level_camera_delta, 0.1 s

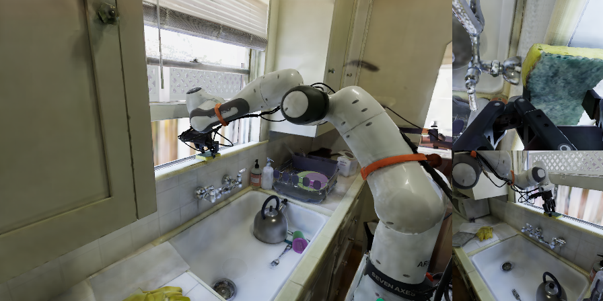R -78 340 1048, 16 93 34, -87 -3 48, 57. Camera 626, 1 29 96, 100 -3 0

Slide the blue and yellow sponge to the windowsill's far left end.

R498481491500495500460
